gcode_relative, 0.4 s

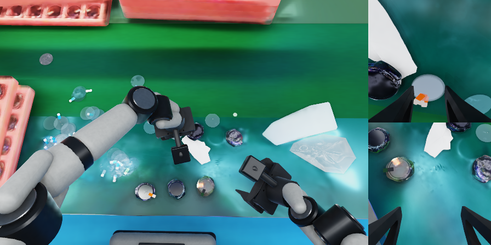R 351 -262 78, 32 53 -79, 85 -52 0, 68. L 492 -76 23, 0 0 -100, -23 97 0, 35. Camera 257 -121 794, 32 2 -95, 1 -100 -2

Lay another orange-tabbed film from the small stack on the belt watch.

T1 G91 G1 X0.0 Y0.0 Z0.0 A0.0 B0.0 C0.0 S69.4
T2 G91 G1 X-0.2 Y0.0 Z-2.6 A-0.1 B0.3 C0.1 S53.9
